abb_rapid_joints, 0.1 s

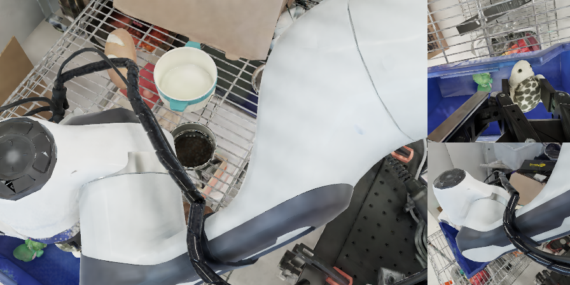R joints 14 41 17 -92 -23 138 -38, 648 336 174, 16 0 -99, -98 16 -15, 40. Camera 378 373 866, 23 -35 -91, -83 -55 0
MoveAbsJ [14.1,41.0,16.9,-92.1,-22.9,137.8,-38.2], vmax, fine, tool0;
g_MoveTo 40.1;

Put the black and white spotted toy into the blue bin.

MoveAbsJ [17.7,53.1,16.9,-76.9,-25.9,134.8,-46.3], vmax, fine, tool0;
g_MoveTo 2.8;
